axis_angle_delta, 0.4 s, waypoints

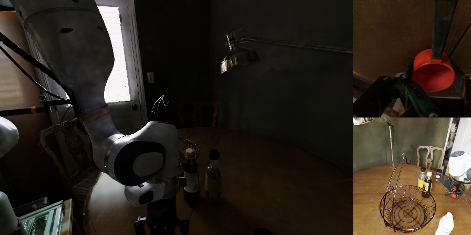R 321 -160 24, -19 -23 -96, 77 -64 1, 54. Camera 233 -406 466, 51 82 -27, 84 -54 -5

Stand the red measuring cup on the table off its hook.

position: 0.0 0.0 0.0; rotation: -0.39 -0.80 -0.45 0.1; gripper: 8.2
